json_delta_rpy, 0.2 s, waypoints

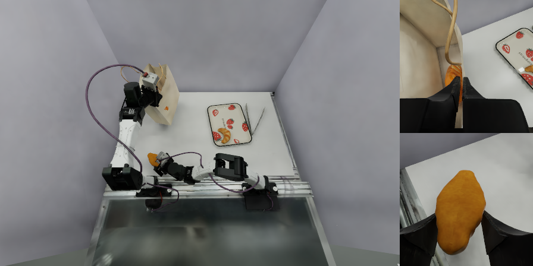R 145 285 84, 53 82 -18, 84 -54 3, 61. L 413 247 358, 87 -39 -31, -42 -91 -3, 3. Camera -172 46 972, 50 -1 -86, -1 -100 0

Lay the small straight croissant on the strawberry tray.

{"right": {"position": {"x": -1.8, "y": -1.4, "z": 14.6}, "rotation": {"roll": 0.8, "pitch": 0.2, "yaw": 0.0}, "grip": 0.24}, "left": {"position": {"x": -0.2, "y": -0.7, "z": -0.2}, "rotation": {"roll": 0.1, "pitch": -0.3, "yaw": -0.3}, "grip": 0.00}}
